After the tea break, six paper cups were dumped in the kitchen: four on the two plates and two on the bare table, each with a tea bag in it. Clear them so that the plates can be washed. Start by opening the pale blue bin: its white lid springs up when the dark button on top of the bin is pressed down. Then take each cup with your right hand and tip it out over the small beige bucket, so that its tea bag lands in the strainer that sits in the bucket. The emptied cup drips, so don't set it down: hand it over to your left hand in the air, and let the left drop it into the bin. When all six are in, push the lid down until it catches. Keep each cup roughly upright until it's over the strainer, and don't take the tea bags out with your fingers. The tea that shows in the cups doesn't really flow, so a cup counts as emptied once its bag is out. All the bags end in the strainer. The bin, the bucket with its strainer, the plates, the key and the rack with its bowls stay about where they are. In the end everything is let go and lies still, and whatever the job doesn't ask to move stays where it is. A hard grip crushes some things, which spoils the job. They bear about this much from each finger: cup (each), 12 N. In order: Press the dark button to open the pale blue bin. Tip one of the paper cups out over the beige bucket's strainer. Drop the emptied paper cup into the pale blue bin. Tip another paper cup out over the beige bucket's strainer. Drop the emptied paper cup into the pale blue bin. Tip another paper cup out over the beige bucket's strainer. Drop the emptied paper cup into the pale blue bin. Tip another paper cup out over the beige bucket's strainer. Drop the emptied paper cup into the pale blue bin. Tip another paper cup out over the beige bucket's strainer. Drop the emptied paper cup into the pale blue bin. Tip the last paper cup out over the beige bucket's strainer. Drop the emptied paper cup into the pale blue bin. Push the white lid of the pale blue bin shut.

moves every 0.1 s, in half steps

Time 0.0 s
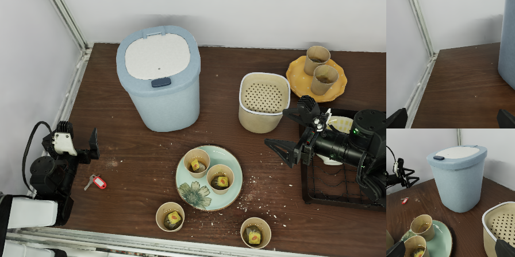C563 R534651332417527550555518582095 L410683348512523597597517484094

L509510509491504507460
L518520520481508512460
L541510544472518523460
L559482568469526531460
L590432575470538539460
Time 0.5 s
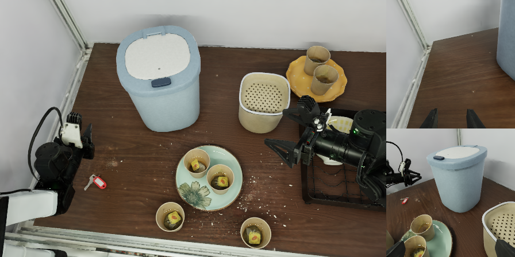C563 R534651332417527550555518582095 L415685355514536592594523476023

L605406564468546545468
L611390527465550548485
L608388495463554548500
L599396462459554550500
L593402442457554551500
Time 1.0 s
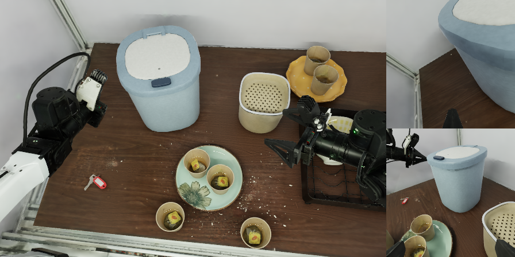C563 R534651332417527550555518582095 L435660362527552581576541449000

L595412442455554553500
L599420448455556555500
L618450472452560559500
L631486487448562564500
L627518487454558559500
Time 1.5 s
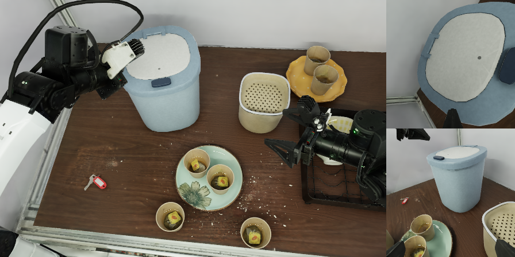C563 R534651332417527550555518582095 L459640362532573560540547421000

L612532476461552554500
L569528465474538541500
L541508470487526527500
L511504471492514517500
L500494478497508508500
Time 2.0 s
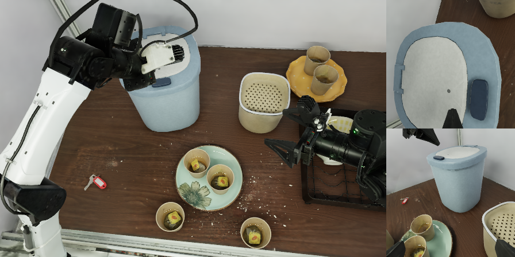C563 R534651332417527550555518582095 L472644359528585544515542410000

L498494484498504504500
L501492488
L503492490
L503492490
L503490492
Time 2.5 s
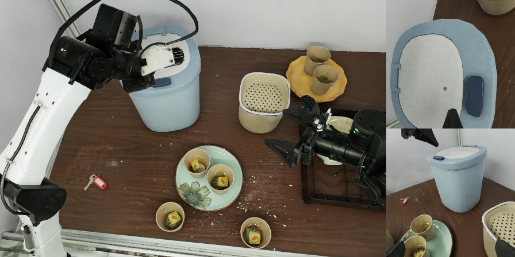C563 R534651332417527550555518582095 L472645358527586543513541410000

L503490494
L500488496
L500488500
L500490500
L500490500
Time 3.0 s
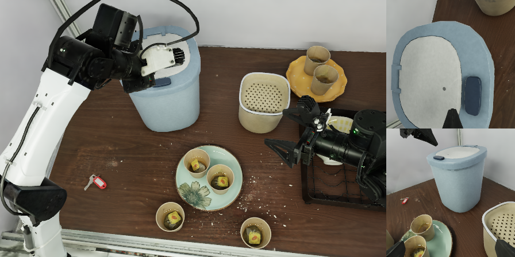C563 R534651332417527550555518582095 L472644358527586543512541410000

L500496500
L500496500
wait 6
L504510498496500502500
L510524495492500505500
L518532494492502505500
L524544498492502505500
R500498498 L514574497485502510500
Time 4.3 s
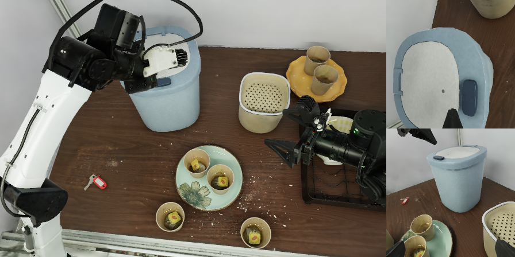C563 R534651332417527550555518582095 L474643356527586543511542410000

R500498496502498500500 L504602498479500514500
R500506476504492496490 L482656486461496528500
R502516458507488493490 L469690473448496538500
R502538419509476487493 L456714458436496545500
R503548391513468485500 L439760438419494556500
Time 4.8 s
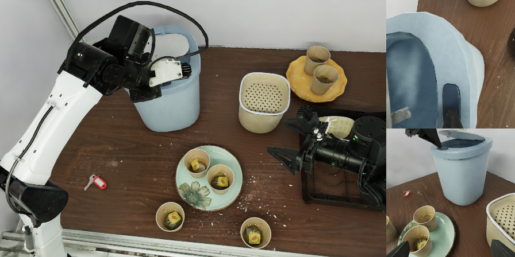C563 R535656328417530547553517583086 L473653355522591536508535407000

R500566365514460482500 L449740449429496550500
R503582355514454480500 L458716458438496543500
R507596351512452481500 L484590480471488511500
R513600352510452481500 L509472505502480480500
R516600358509452485500 L504440502497452454500
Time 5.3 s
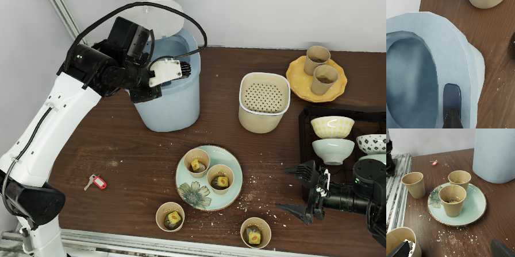C563 R536676298412540526531508595086 L474653355524590537514535407000

R518598361507452487500 L495408492493428430500
R518584386505460489500 L489398487492418422500
R516572402503466492500 L484400482490416421500
R509542435502476496500 L491440489488438441500
R506524457502482500500 L498486500486458461500
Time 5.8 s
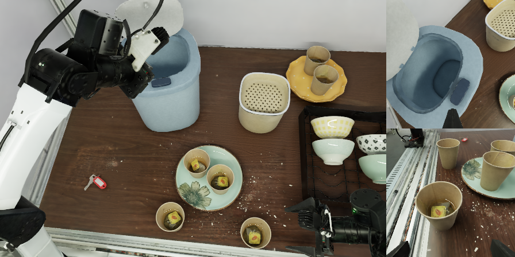C563 R539692279412546509514507599086 L472632354538578549559520422000

R502508476500488502500 L503520510486476479500
R498502484502490502500 L505530510489486489500
R499498488502492502500 L505524510493492495500
R497496490502494502500 L505522510496496496500
R497496490500494502500 L503516508
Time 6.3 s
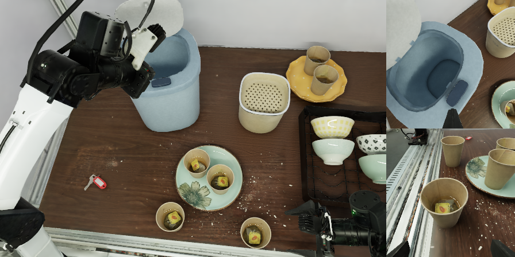C563 R539693278412546507511506599086 L473634354539578548566513426000

R497496490500494502500 L503510508
R499498492 L500506504
R499498492
R500498496
hold
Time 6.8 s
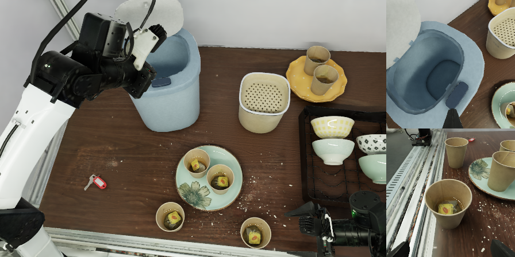C563 R539692276411545505509506599086 L473635355539578549567512426000

hold
hold
hold
hold
R489496511504504504500
R478492522509508505500
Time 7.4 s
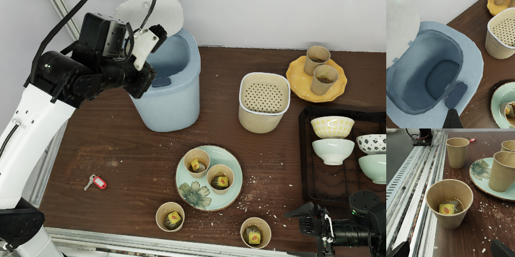C563 R538692276411545504508506600086 L473635355540578548566512426000

R455496531511508509500
R438498539513512511500
R423514534509512509500
R415524531507514509500
R420524526507514509500
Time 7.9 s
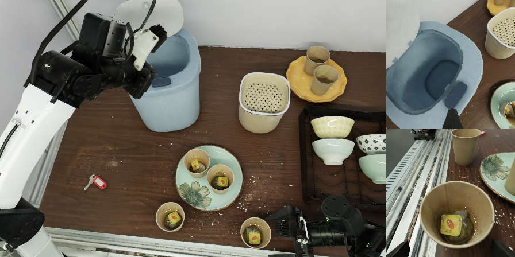C563 R527702275412548499504508600086 L473635355540578548566512426000

R426520528509514511500
R441502532509514513500
R447490534511512513500
R458472538512512515500
R465466536512510515500
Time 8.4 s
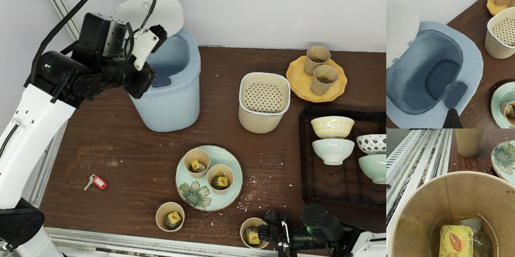C563 R520709274413550500505509599086 L473635355540578548566512426000

R475470531509510513500
R481474528507510509500
R481478526507510507500
R482478524505510508500
R484480522505508508500
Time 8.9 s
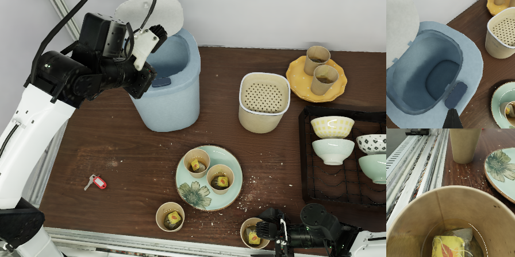C563 R518707276412547503507507600086 L473635355540578548566512426000

R489486515503506506500
R495494509
hold
hold
hold
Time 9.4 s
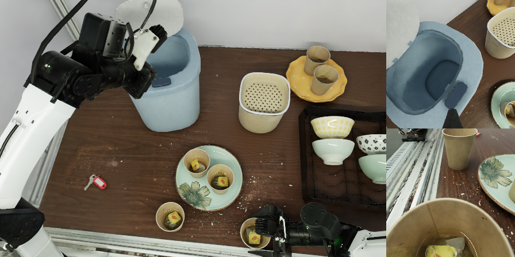C563 R517705278411545505509506599086 L473635355540578548566512426000

hold
hold
R502500498500498500478
R502500498500498500478
R502500498502498500485
R502502498
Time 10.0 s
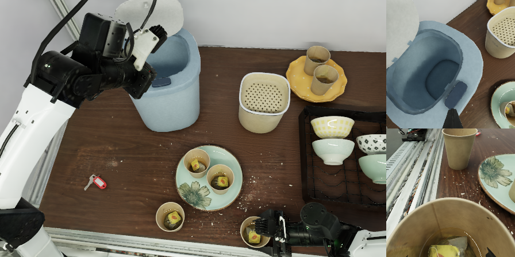C563 R517705278411545505509506599065 L473635355540578548566512426000

R502502498
R502500500
R502496498
R502490496500498498500
R504474500498500498500
R507458505498502496500
R509432527498506498500
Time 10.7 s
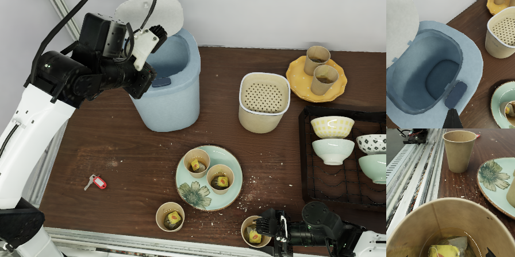C563 R517701278411545506509506599065 L473635355540578548566512426000

R512420543496510496500
R519416570493518495500
R522416580491520493500
R526420596491524493500
R527422608492526497500
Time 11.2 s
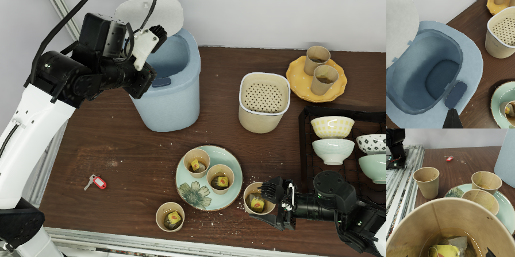C563 R519679297411541520524504597065 L473635355540578548566512426000

R531430622494530499500
R531438629496534502500
R530450638494536503500
R533458641492536503500
R530460634494536503500
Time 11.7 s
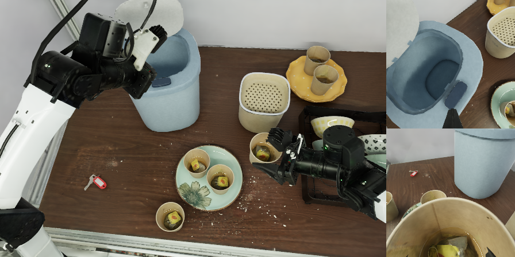C563 R525666325417539539544504590065 L473635355540578548566512426000

R529460622496532504500
R523470586496524504500
R518480560496518502500
R516490535494514503500
R510494519494510501500
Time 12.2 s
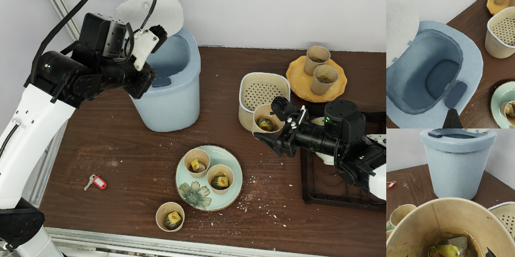C563 R527662339421537548553504585065 L473635355540578548566512426000

R509498511496508500500
R509498511496506500500
R509496511496506502500
R509496509496506502500
R507496509
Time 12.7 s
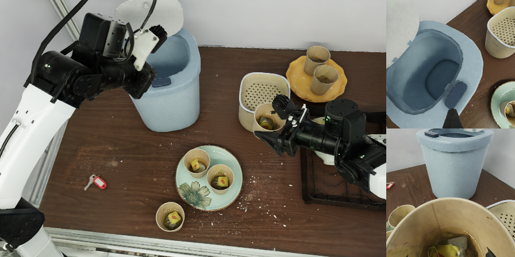C563 R528662339421538549555506583065 L473635355540578548566512426000

R505496506
R502498504
hold
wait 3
R499500512502502500500
R498500524502504500500
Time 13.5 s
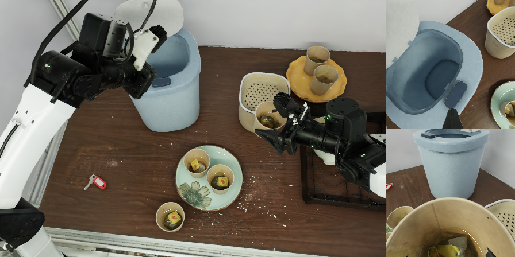C563 R529662341422538550556507582065 L473635355540578548566512426000

R496498555502510500500
R494496579502514502500
R493494607504520502500
R492496621502522504500
R491488624498528516500
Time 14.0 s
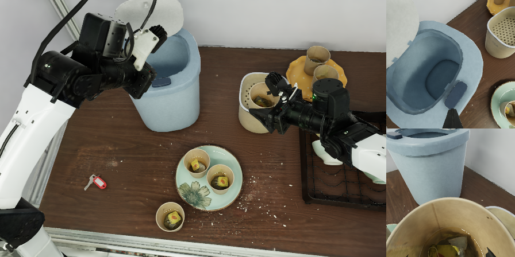C563 R528664359428539557564508576065 L473635355540578548566512426000

R488478618491532529500
R487464592476538557500
R483452572464542580500
R484444542450542606500
R484438522442542624500
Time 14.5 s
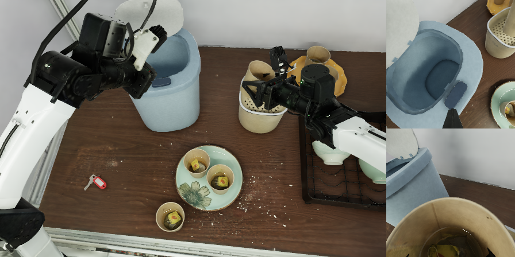C563 R528663375431529567571546553065 L473635355540578548566512426000

R483442508435542635500
R486458497430540642500
R483486490428536640500
R483502488428534638500
R487514487432530626500
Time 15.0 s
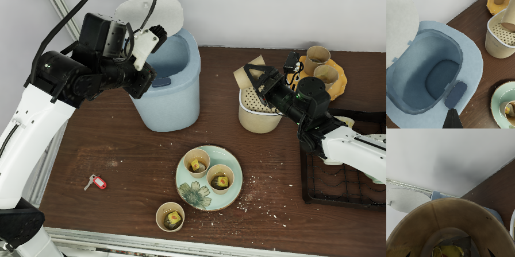C563 R527661376437507577521598507065 L473635355540578548566512426000

R491516487438526617500
R491516487448520598500
R488518485456514583500
R488520485468508562500
R488520485476506545500
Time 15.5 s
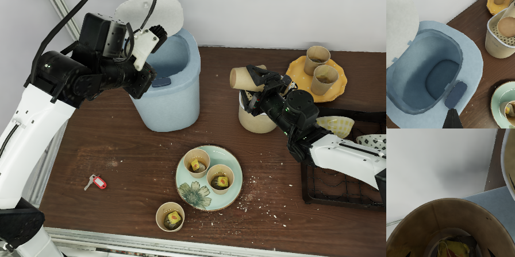C563 R525667375445501583469593478065 L473635355540578548566512426000

R492518485485504528500
R492514485491502515500
R494512484497500508500
R494512484
R492512485
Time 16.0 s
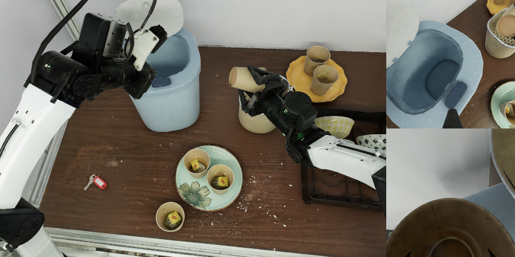C563 R525667375446500584460588475065 L473635355540578548566512426000

R492514483
R493514487
R495506490
hold
hold
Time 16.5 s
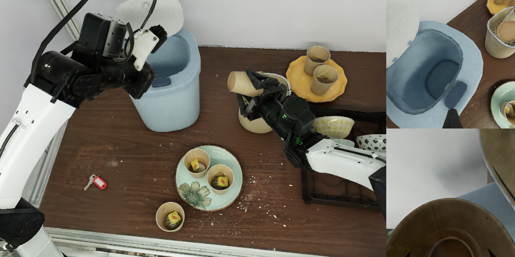C563 R523669373446500584460588474065 L473635355540578548566512426000

hold
hold
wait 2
R488496497499492488500 L506480503507498493540
R475490494500484478500 L513462507515496486540
R450466485506468461500 L534438503529496469540
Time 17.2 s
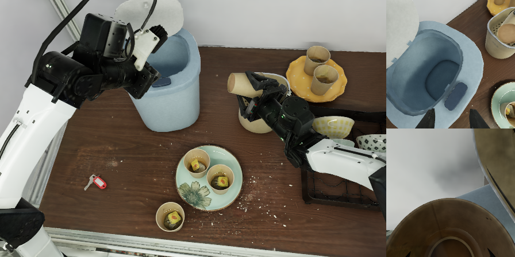C563 R523671373444504583465589472065 L474636355540577549566511426040

R425432477515452448500 L552412499541494454540
R408386461532430438500 L584402479554498434538
R401356440545412433500 L610392471564498419522
R418346422558402438500 L617426460560500417500
R441352414565398445500 L616450458552500420500
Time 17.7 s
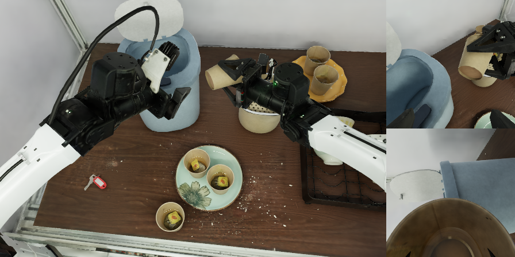C563 R506652370419512557505599485065 L489634346561552560567507426080

R470388419558414458500 L593462462541498431500
R495418436549430469500 L569460467534498442500
R510452457532454481500 L536444480526496455500
R511468469521470488500 L515436490521496466500
R508478479514480495500 L502432500517494472500
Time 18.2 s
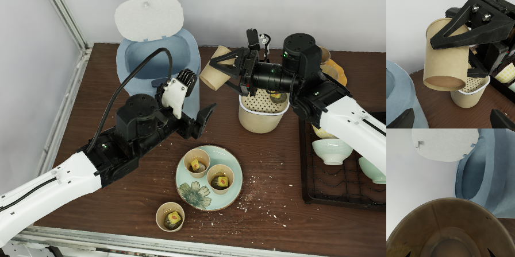C563 R502640363406515532520597512065 L500638339570532563566502425080

R507478485508488497500 L498442498514496478500
R507474491508490499500 L498454498511496485500
R509474493506494499500 L500464496507498487500
R510474495506494499500 L498466496505498489500
R508474497506496499500 L500468496505498489500
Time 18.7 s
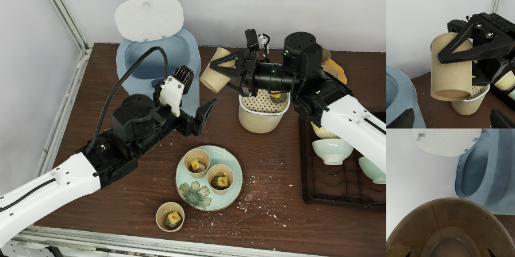C563 R502639362405516528520597515065 L499634340571527565567501426080

R506478497 L500470496505498491500
R502486496 L500476496505498493500
R502494496 L500486498
R502496496 L498494502
R500494498
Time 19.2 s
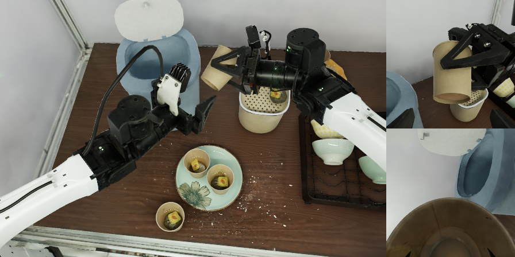C563 R502638361405516527521597516065 L499630339571523566568501427080

R500494498 L500504502
R502494498 L500504502
R500494498 L500504502
R500494498
R502494498 L500504502
R502494500 L500504502
R500494498
R500494500
R500496500
hold
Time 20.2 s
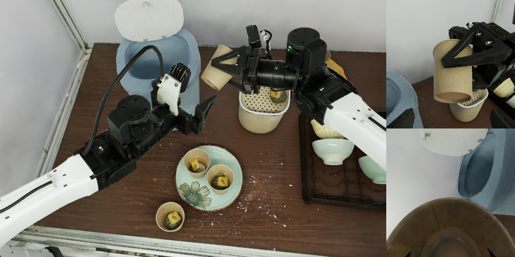C563 R502637361405515527520596517065 L499630339571523566568501427080

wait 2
L507504505
L513504511
L527506523
L538506538
L547508549
L549510551
L541508546
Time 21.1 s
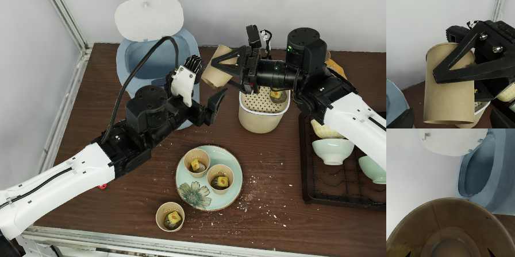C563 R502637361405515527520596517065 L506632345571524566568501427080

L530506539
L517500526
L508496517
L503494512
L503494512
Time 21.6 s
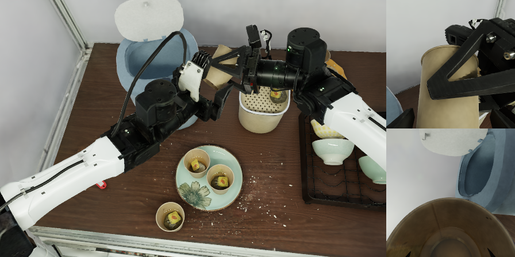C563 R502637361405515527520596517065 L509633348571524566568501427080

L503496510
L505498510
L504502504
L506504501
L502500500
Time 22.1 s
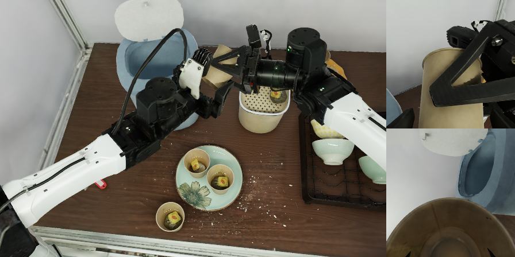C563 R502637361405515527520596517065 L509633350571524566568500427080

L500498500
hold
hold
hold
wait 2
L500498500500500500475
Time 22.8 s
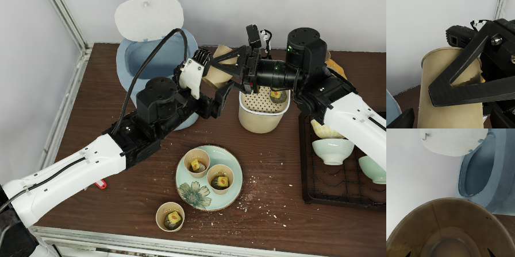C563 R502637361405515527520596517065 L509633350571524566568500427076

L500498500500500500475
L500498500500500500484
hold
hold
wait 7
R500502500498500500521
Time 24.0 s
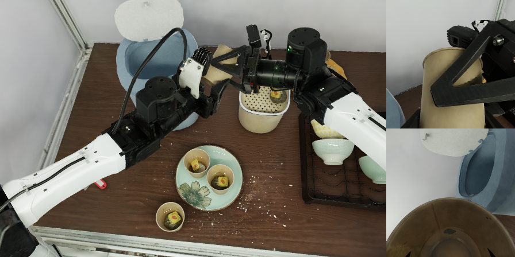C563 R502637361405515527520597517068 L509633350571524566568500427059

R500502500498500500521
R500502500498500500515
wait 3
L491502509500498500500
L482502518500494500500
R506502499 L457508537496490502500
R510500499500496500500 L433512557494486505500
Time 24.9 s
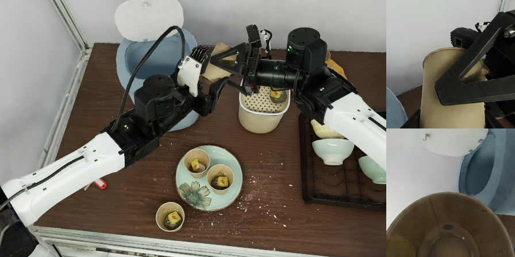C563 R502637361405515527520597516085 L507633352570524567569500428059

R535494508504496500500 L403514578489484509500
R560488518510498499500 L388514586485486512500
R582486516525504491500 L380504581483490512500
R587486505543506486500 L379498573483494512500
R558512460559508470500 L395502557485498512500
